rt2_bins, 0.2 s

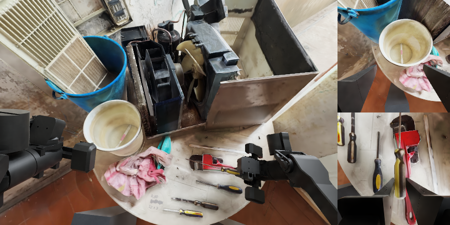R 263 -229 76, 2 41 -91, 99 -13 -3, 16. L 264 287 294, 55 -5 -84, -9 -100 0, 85. Camera 158 24 728, 45 4 -89, 9 -100 0

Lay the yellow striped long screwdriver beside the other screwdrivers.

0 96 143 121 128 127 136 255 128 128 128 128 128 128 0
